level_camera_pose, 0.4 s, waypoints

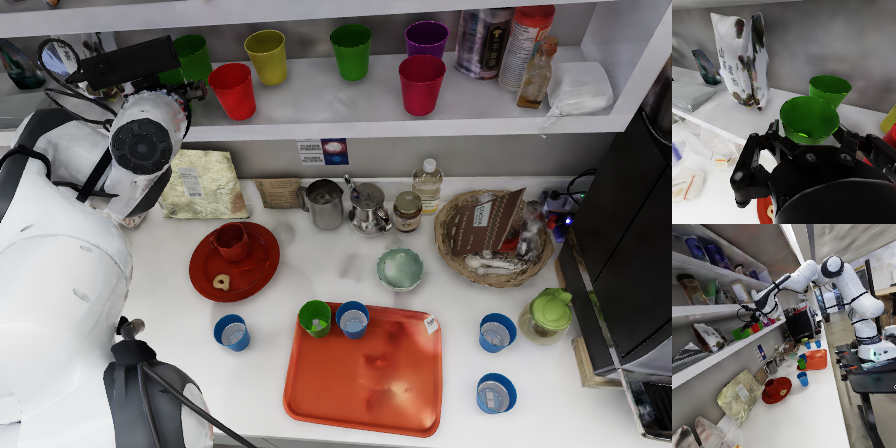R -373 488 668, -28 41 87, 95 0 31, 87. Camera 1029, -9 82 57, 99 11 0
R407622417472541587595500531087

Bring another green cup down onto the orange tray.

R407622417472541587595500531047
